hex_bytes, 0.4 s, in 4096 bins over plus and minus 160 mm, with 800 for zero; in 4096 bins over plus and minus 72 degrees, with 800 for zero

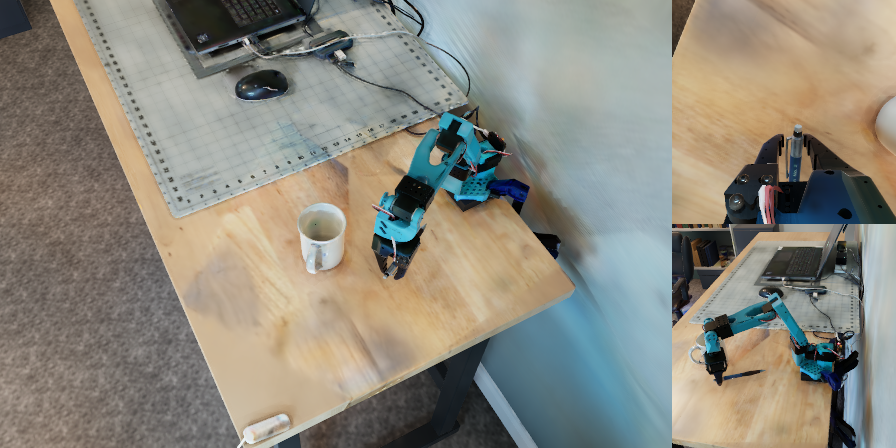R 95 965 572, -6 99 -8, -85 -1 53, 13. Camera 1024, 0 82 57, 100 0 0

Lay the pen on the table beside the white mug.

78D797A1980676C7BCFFF
